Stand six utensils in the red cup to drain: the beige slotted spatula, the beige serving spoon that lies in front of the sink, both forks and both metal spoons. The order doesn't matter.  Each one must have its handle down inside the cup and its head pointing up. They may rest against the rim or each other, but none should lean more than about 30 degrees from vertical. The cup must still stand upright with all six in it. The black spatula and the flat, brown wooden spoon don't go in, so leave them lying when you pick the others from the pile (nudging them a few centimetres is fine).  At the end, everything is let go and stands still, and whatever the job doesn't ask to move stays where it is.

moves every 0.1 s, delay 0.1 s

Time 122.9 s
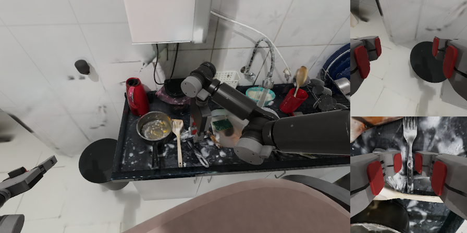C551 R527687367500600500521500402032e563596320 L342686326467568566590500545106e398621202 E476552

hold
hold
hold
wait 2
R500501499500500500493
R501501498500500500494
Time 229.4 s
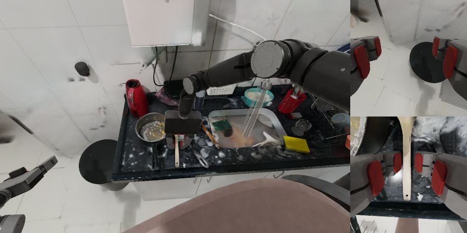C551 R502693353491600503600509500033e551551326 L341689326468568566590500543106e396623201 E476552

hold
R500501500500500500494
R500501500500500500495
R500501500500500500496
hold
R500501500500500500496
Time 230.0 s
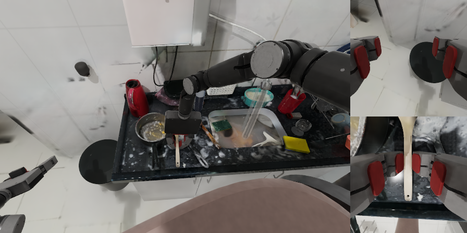C551 R502693353491600503600509500022e551551326 L341689326468568566590500543106e396623201 E476552

hold
hold
hold
R499501500
hold
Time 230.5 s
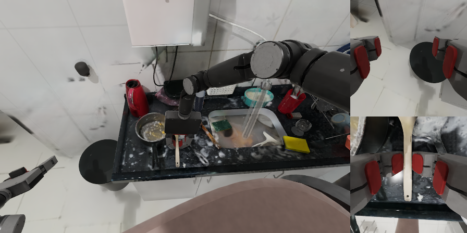C551 R502693353491600503600509499015e551551326 L341689326468568566590500543106e396623201 E476552

hold
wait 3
R500498500
R501497500
R502494500
R503492500
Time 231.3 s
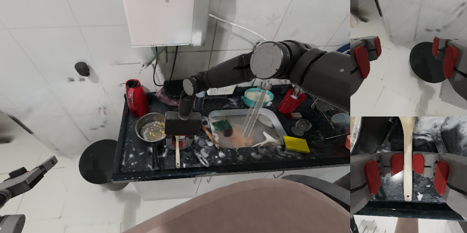C551 R503693352491600502600509500015e551551325 L341689326468568566590500543106e396623201 E476552

R504488501
R506485501
R503491501
R500498501
hold
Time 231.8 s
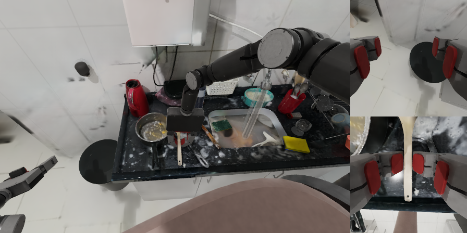C551 R505688353491600503600509500015e553545326 L341689326468568566590500543106e396623201 E476552

hold
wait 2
R505491499
R509483498
R521478498501504500500
R532475497502507501500
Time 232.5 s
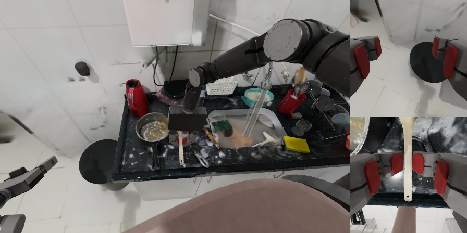C551 R508683352491600502600509499015e556540326 L341689326468568566590500543106e396623201 E476552

R546484496503513502500
R556494495504518502500
R560497493504519501500
R560497493504519501500
R559497494504519502500
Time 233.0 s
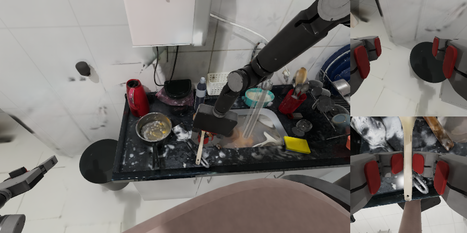C551 R535678349490599512595513471015e573523326 L341689326468568566590500543106e396623201 E476552

R559497494504520502500
R559497493504520502500
R559498493504519502500
R558498494504519502500e549503500
R558498495504520502500e555506498
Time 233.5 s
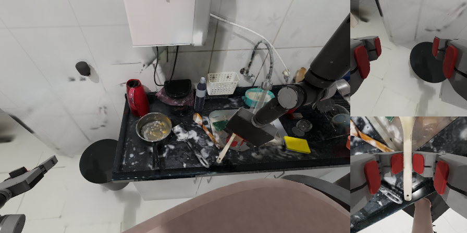C551 R567676347493597524578521441015e592518325 L341689327468568566590500543106e396623201 E476552

R559498493504521502500
R558498492504520502500
R558497497504516500500
R558495502505512498500
R556491512507505493500
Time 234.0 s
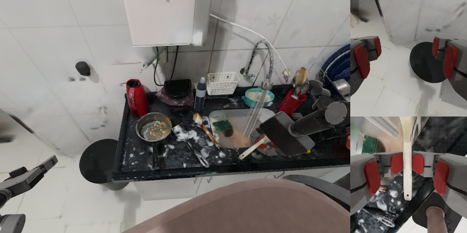C551 R599675345502594534553528420015e616521320 L341689327468568566590500543106e396623202 E476552

R554489518507500488500
R551487525507493484500
R548485530507487481500
R543482533507487479500
R539480536509488478500
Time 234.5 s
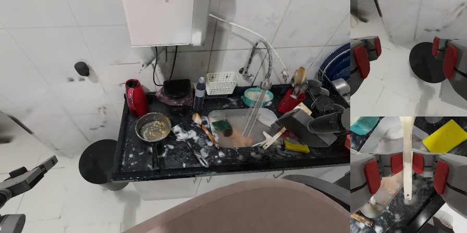C551 R627667358522584549568523430015e613522321 L341689327468568566590500543106e396623201 E476552

R533477537511491479500
R530476535513495480500
R525474536515498482500
R521474535516501483500
R519473537518503484500
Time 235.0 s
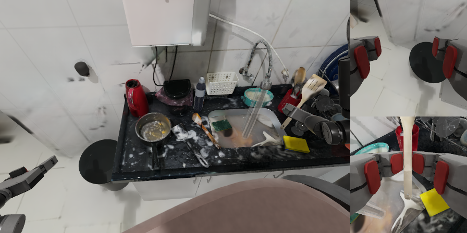C551 R645652380545555570580510441015e595541333 L341689327468568566590500543106e396623201 E476552

R515473537519504485500
R515472537520504485500
R515472537519503486500
R516474539518503487500
R518476539517503488500
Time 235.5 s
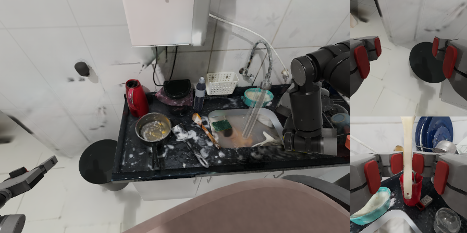C551 R655635401560511579578509439015e584565335 L341689327468568566590500543106e396623201 E476552

R520486535510502493500
R522496532504501497500
R519497524
R513498517
R507499508
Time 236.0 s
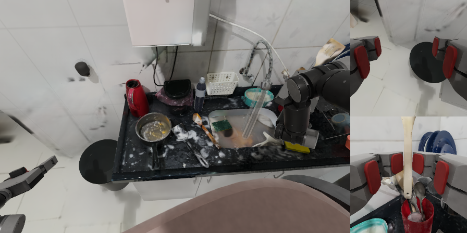C551 R665629418563495577577510438015e587576333 L341689327468568566590500543106e396623201 E476552

R502499501
hold
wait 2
R500507500e500506500 L500507500e500507500
R500514500e500513500 L500514500e500514500
R500517500e500516500 L500518500e500517500
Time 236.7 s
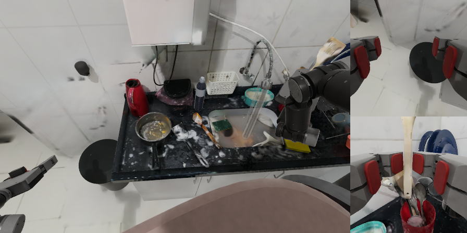C551 R666628424562494578578510439015e588575337 L342688327467567566590500544106e398621202 E476552

R500517500e500516500 L500518500e500517500
R500518500e500517500 L500517500e500518500
R500518500e500517500 L500517500e500518500
R500517500e500516500 L500518500e500517500
R500517500e500516500 L500518500e500517500
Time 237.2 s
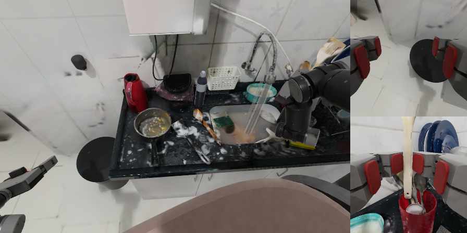C550 R670626425563494577577510437015e591573340 L345686334468568567590500543106e398619209 E476552

R501511500e499510500 L500511500e500512500
R500506500e499505500 L500505500e500506500
R499503500e500502501 L500503500e500503500
R500503500e500502501 L500503500e500504500
R501503500e499502501 L500503500e500505500
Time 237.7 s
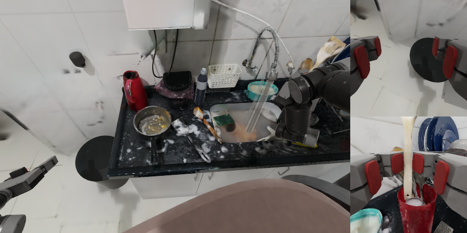C551 R665629424562494578578510439015e587576337 L340689328467568566590501544106e396622204 E476552

R500502500e499502501 L500503500e499506500
R500504499e500503501 L500503500e499505500
R500503500e500502501 L500502500e500504500
R501503500e500502501 L500502500e500505500
R500503500e500502501 L500503500e500506500
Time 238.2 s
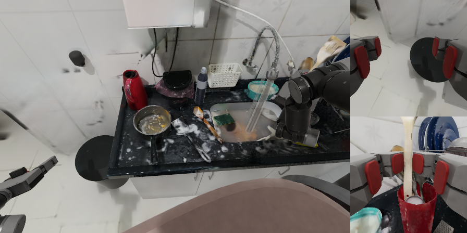C551 R665629424562495578578510439015e587576337 L340689328467568566590500544106e396622204 E476552

R500503500e500502500 L500504500e500504500
R500502500e499501500 L500502500e500503500
R500503500e499502501 L499502500e500504500
R500503500e500502501 L500503500e499505500
R501503500e500502501 L500503500e499506500
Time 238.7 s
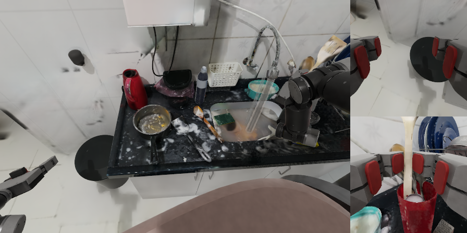C551 R665627422562495578578510438015e587574336 L340687328468568566590500544106e395620203 E476552

R500503500e499502501 L500503500e500504500
Re499500501 Le500502500
Re500500501 Le500502501
Re500499501 Le500502501
Re500500501 Le500502500
Re500500501 Le500502500
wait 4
R498505501
R496510502
R498513501
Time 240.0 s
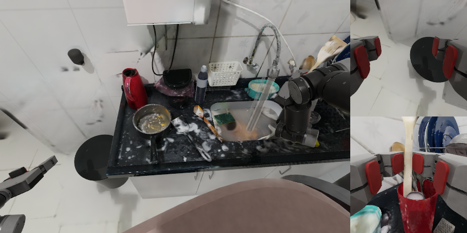C551 R664627423562494578578510438015e587575336 L340686328468568566590500544106e395620203 E476552

R500513500
R500511499
R499510500
R500506500
R500502500
